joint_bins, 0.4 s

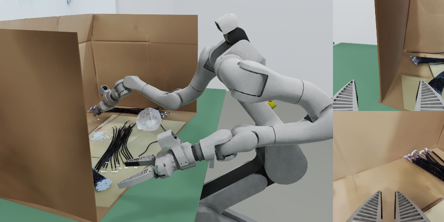R joints -25 -15 24 -81 17 -58 -22, 671 -627 49, 59 -49 -64, -64 -77 0, 26. L joints 127 -4 -9 -164 -6 17 -7, 352 258 176, 94 -1 -34, -1 -100 1, 119. Base. Camera 187 1138 718, 3 -94 -34, -100 -3 0

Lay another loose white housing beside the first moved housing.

113 146 124 93 130 116 118 60 128 128 128 128 128 128 128 252 128 128 128
